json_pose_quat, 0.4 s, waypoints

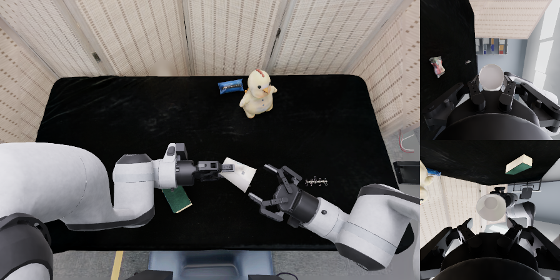R 375 -131 220, 50 87 1, -87 50 0, 85. L 409 -51 190, 7 -100 0, 0 0 100, 60. Camera 225 -7 843, 40 2 -92, 3 -100 -1
{"right": {"position": [0.375, -0.131, 0.220], "rotation": [0.614, -0.354, 0.610, 0.355], "gripper": 0.085}, "left": {"position": [0.409, -0.051, 0.190], "rotation": [0.706, 0.707, 0.024, 0.023], "gripper": 0.060}}

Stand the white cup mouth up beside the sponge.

{"right": {"position": [0.386, -0.105, 0.209], "rotation": [0.608, -0.359, 0.611, 0.358]}, "left": {"rotation": [0.709, 0.705, 0.025, 0.022]}}
